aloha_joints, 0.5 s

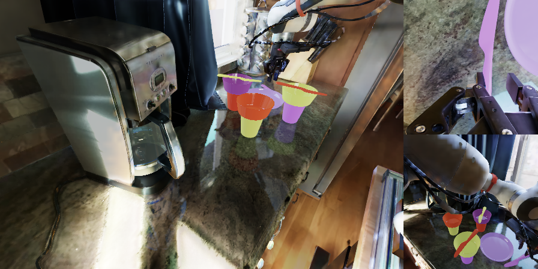R joints -30 42 -4 -78 4 120 -9, 618 -396 64, -1 0 -100, 44 90 0, 34. Camera 270 537 428, 52 -60 -61, -75 -66 1
[-0.515, 0.731, -0.078, -1.353, 0.069, 2.091, -0.163, 0.38]

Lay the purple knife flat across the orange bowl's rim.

[-0.516, 0.754, -0.077, -1.370, 0.073, 2.135, -0.166, 0.39]
